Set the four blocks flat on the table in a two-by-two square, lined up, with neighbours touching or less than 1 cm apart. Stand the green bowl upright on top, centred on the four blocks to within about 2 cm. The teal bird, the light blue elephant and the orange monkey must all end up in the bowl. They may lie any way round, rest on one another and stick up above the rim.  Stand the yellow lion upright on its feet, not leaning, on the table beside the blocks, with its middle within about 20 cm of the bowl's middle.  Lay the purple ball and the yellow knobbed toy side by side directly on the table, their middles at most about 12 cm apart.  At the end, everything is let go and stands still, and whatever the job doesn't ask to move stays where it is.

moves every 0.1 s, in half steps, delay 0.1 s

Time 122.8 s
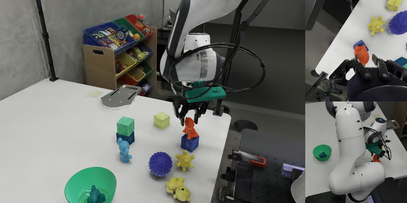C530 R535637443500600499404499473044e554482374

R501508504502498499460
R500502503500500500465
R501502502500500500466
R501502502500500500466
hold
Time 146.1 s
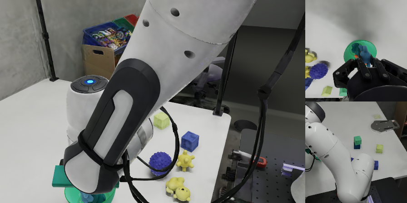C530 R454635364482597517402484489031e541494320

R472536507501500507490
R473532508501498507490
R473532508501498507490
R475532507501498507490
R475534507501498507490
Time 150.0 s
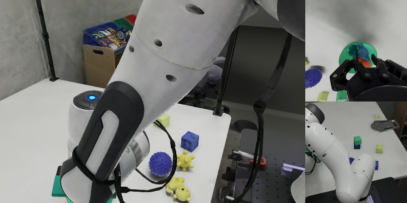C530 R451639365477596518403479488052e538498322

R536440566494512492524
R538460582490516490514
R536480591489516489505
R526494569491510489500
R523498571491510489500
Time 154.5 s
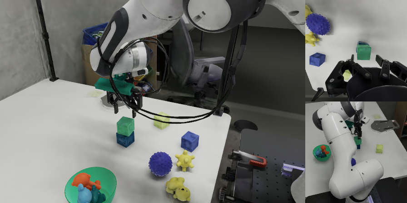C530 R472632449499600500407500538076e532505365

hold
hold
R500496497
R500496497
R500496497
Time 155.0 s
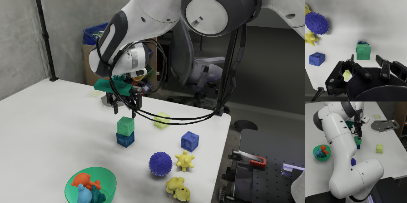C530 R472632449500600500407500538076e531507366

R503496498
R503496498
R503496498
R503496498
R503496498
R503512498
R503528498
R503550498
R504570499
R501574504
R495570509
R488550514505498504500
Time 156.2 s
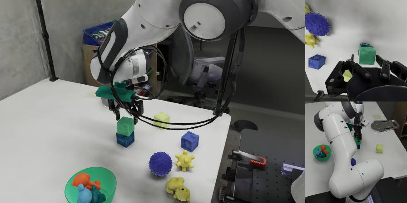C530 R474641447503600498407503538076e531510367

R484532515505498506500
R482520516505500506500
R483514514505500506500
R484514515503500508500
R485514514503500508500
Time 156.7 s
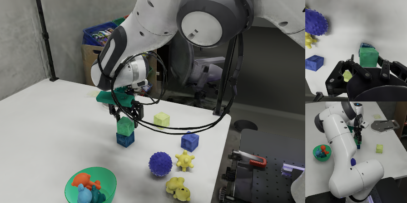C530 R473643447503600498407503538076e530513368

R489514511504500505460
R493512508502498503460
R495506504501498502460
R496502501501498502460
R500498500500498500460
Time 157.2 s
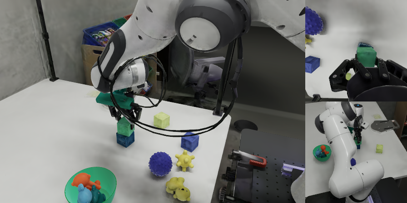C530 R472645449500600500407500538049e529514368

R502500499500500500460
R502500499500500500460
R502500499500500500460
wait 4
R502482499
R502464499
R502446499
R503432498
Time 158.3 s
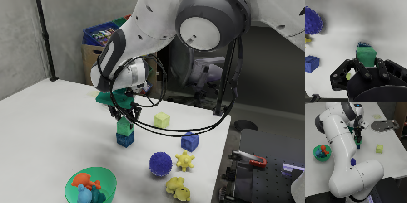C530 R471644449499600500407499537049e529513368

R506440495
R513454487
R519470482496500495490
R524480482497500492490
R524482482497498492490
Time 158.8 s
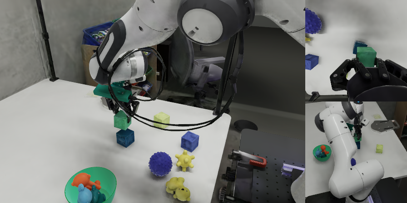C530 R469638451497600501407497538049e530511367

R522482483497498492490
R519482485498498494490
R514484489
R509490495
R506496498
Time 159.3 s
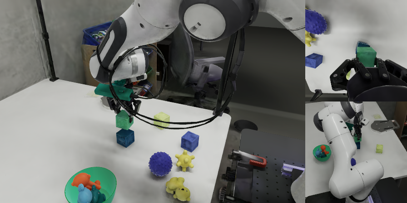C530 R472636449500600500407500537049e531509366

hold
R500504503
R497504502
R495502504
R495502504
R495502504
R495502504
R495502504
R495502504
R488486494500506500490
R483470485500508500490
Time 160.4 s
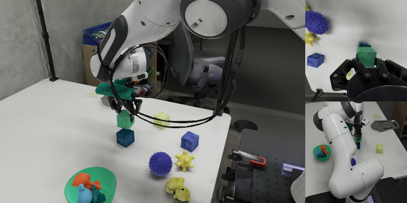C530 R472635448500600500407500538049e531507364

R466470460500512500490
R455474439500514500490
R445480423499514498490
R453514427499516498490
R463542440499518498490
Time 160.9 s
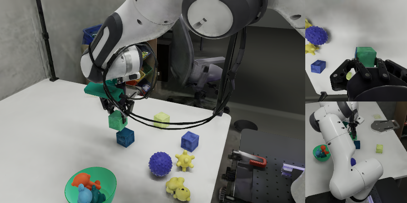C530 R463633437500600500411500546049e530508360

R470566455499520498490
R480560475498516501490
R482574494500514503490
R484580505501514504490
R482582509502512506490
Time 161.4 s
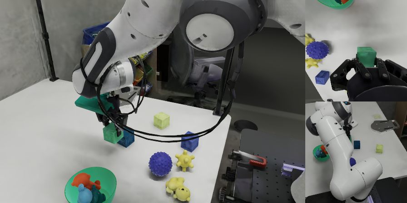C530 R462643431503600500415503553049e527513357

R480580510501512507490
R484568518501510507490
R486556524499508508490
R487544525499506508490
R487534523500506510490
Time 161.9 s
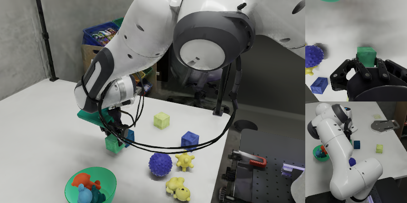C530 R464653433504600500417503556049e525520359

R485528519500504510490
R487524515499504508490
R488522517499502508490
R489522519499502508490
R490522520499502508490
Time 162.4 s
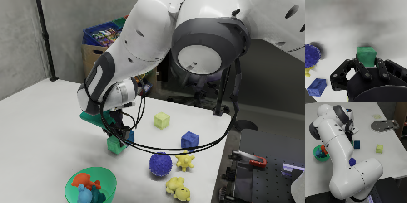C530 R464655435504600500418503557049e525522360

R489520516499502508490
R487518513499500508490
R485516509499500508490
R483514508499500508490
R483514508499500508490
R485514507499500508490
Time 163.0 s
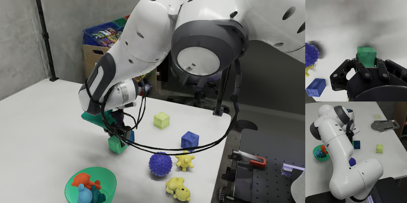C530 R464656436504600500419503558049e525523361

R488512507499500508490
R492508506
R495504504
hold
hold
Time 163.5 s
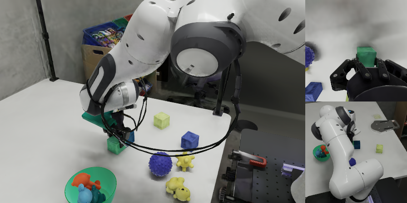C530 R463658437500600500419500558049e525524363

R500498497
hold
hold
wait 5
R503498498500500500521
R503498498500500500521
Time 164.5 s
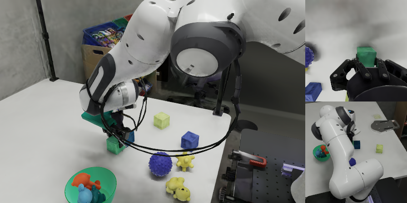C530 R463658437500600500418500558052e525524363

R503498498500500500521
R503498498502500499514
R503498498500500497505
R503498498
R503498498
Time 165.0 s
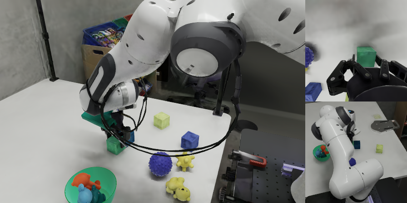C530 R463658437500600500418500558069e525524363

R503498498
R504498499
R503498500
R504498502
R504498502
R504478502
R503458500
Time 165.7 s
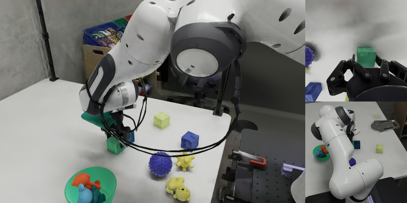C530 R463657437500600501418499558069e525522362

R517438509499488498507
R531422517497476500507
R548430529494462499506
R561442536494454499500
R568458541494448499500
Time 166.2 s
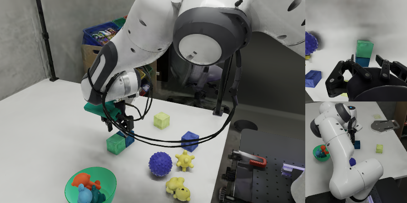C530 R467647442500600503411499545076e527517363

R570468544494446499500
R566476545496444501500
R561480546496442501500
R557484547495442504500
R554488549496442505500
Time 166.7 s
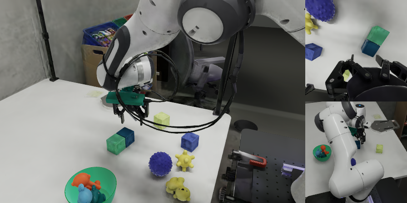C530 R481642452503600501401503513076e531510369

R552490551496442505500
R552492553499442506500
R550494555499442506500
R550496555499442506500
R550496555499442506500
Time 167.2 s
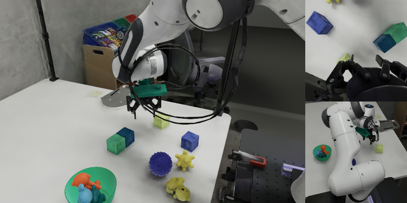C530 R493642462503600500403503477076e536507378

R550494557499442506500
R551494559499442506500
R546494556499446506500
R530494542502458506500
R521494537502464506500
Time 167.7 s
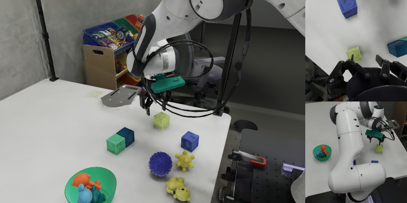C530 R505642472503600499415502447076e541506385

R515496532502468506500
R513496530502470506500
R513496530502474506500
R505496526502480506500
R499500521502486506500
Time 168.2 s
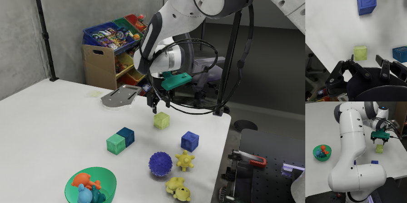C530 R510642476502600499425501434076e544506389

R494506518502488506500
R492512516504490505500
R494516518504492505500
R495520519502492503500
R496518521502492503500
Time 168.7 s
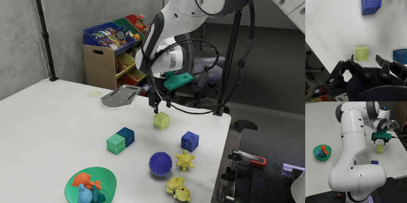C530 R511643476502600498427500432076e544506390

R496516521504494502500
R492512522505494504500
R489510521505496504500
R489510521505496504500
R490510520504496505500
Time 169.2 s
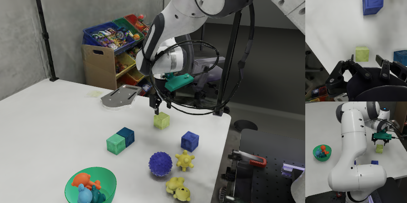C530 R511644477501600499428500431076e545506391

R494508518
R495506516
R496504511
R495502506
R496500501
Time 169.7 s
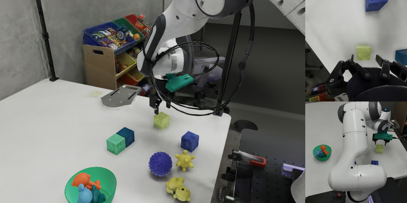C530 R510645479500600500429500429076e545508393

hold
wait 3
R502516499
R502532499
R502552499
R498568501
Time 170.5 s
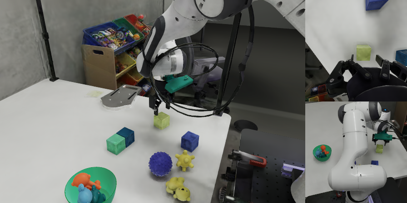C530 R510648479500600500429500429076e545510394

R498568504
R498564507
R495542509
R492522509
R491506507
